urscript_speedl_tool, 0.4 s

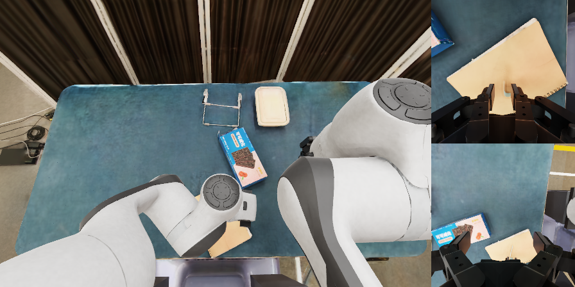R 204 531 138, 2 100 0, 5 0 -100, 85. L 6 755 93, 0 100 1, -10 1 -99, 24. Camera 844, -1 92 40, 100 1 0

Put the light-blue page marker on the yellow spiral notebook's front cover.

speedl(in_tool([0.000, 0.000, 0.000, 0.00, 0.00, 0.00]), a=5) # right
rq_move(0) # right
speedl(in_tool([0.002, -0.001, -0.061, 0.00, 0.00, 0.00]), a=5) # left
rq_move(182) # left
